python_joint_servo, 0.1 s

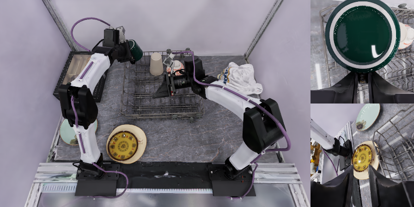R joints 28 98 71 -1 -58 21, 293 33 228, -1 97 -24, 69 -16 -70, 26. L joints -11 117 108 -29 8 -19, 545 166 199, 73 -28 -63, -7 -94 34, 13. Camera -109 15 853, 49 3 -87, 1 -100 -3
right.servo_j([0.493, 1.713, 1.235, -0.019, -1.019, 0.372])
right.gripper.move(0.026)
left.servo_j([-0.190, 2.047, 1.880, -0.507, 0.132, -0.333])
left.gripper.move(0.013)

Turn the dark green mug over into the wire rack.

right.servo_j([0.534, 1.707, 1.206, -0.068, -0.959, 0.168])
right.gripper.move(0.025)
left.servo_j([-0.222, 2.165, 2.013, -0.622, 0.027, -0.213])
left.gripper.move(0.000)
